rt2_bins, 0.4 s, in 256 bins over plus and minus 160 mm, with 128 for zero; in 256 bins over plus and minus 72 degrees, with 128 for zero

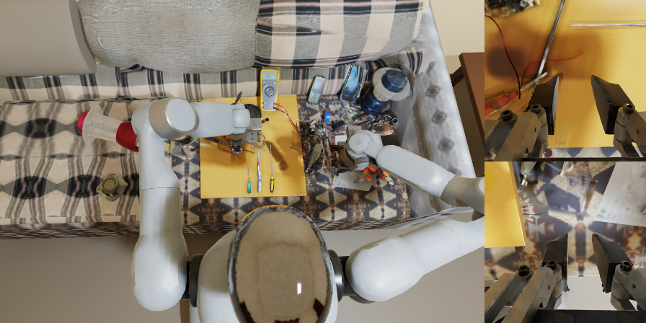R 365 -323 131, 2 -1 -100, -6 -100 0, 24. L 485 56 77, -1 -1 -100, -100 -3 1, 33. Camera 17 45 1333, 32 -1 -95, -3 -100 0

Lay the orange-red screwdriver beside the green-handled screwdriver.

0 128 128 128 128 128 128 193 174 156 129 128 128 75 169
